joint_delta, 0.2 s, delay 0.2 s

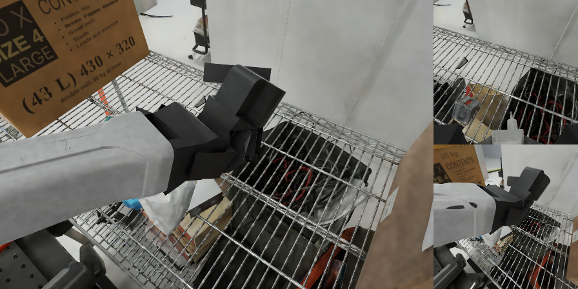R joints -17 153 129 -20 -30 -25, 635 -125 91, 75 29 -60, 36 -93 0, 37. Camera 371 -274 477, 50 37 -79, 54 -84 -5

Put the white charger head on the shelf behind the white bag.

R573477517372629560497
